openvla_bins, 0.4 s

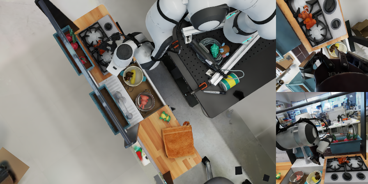R -104 -148 1382, -14 6 99, 98 -14 15, 56. Camera 1473, 1 -2 -100

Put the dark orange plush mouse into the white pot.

102 102 126 128 122 106 158
